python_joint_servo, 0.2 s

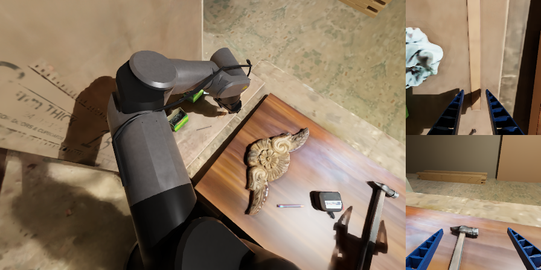R joints 6 -10 -31 -119 114 -53 42, 432 -322 168, 92 24 -30, 25 -97 0, 101. L joints -60 76 -77 -83 -91 -53 -112, 402 391 36, 14 0 -99, -1 -100 0, 36. Camera 86 258 726, 23 18 -96, 64 -77 0
right.servo_j([0.112, -0.176, -0.541, -2.076, 1.996, -0.923, 0.728])
right.gripper.move(0.101)
left.servo_j([-1.052, 1.332, -1.346, -1.450, -1.583, -0.926, -1.947])
left.gripper.move(0.036)

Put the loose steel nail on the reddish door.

left.servo_j([-1.070, 1.388, -1.336, -1.512, -1.557, -0.969, -1.836])
